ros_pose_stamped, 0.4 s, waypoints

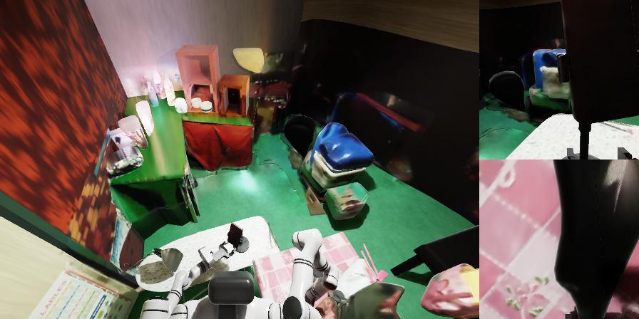R 91 -351 90, -15 22 -96, -54 -84 -11, 64. L 379 19 121, 63 -72 -27, -76 -65 -5, 55. Camera -83 -48 1335, 71 0 -71, -1 -100 -1
right_pose: {position: {x: 0.0907, y: -0.3508, z: 0.0904}, orientation: {x: -0.953, y: 0.272, z: 0.101, w: 0.086}}
right_gripper: {position: 0.0642}
left_pose: {position: {x: 0.3792, y: 0.0190, z: 0.1210}, orientation: {x: 0.719, y: -0.347, z: 0.554, w: 0.236}}
left_gripper: {position: 0.0547}

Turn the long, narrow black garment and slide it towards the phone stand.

right_pose: {position: {x: 0.0820, y: -0.3430, z: 0.0547}, orientation: {x: -0.954, y: 0.268, z: 0.100, w: 0.085}}
left_pose: {position: {x: 0.3787, y: 0.0187, z: 0.1206}, orientation: {x: 0.722, y: -0.344, z: 0.554, w: 0.233}}
left_gripper: {position: 0.0536}
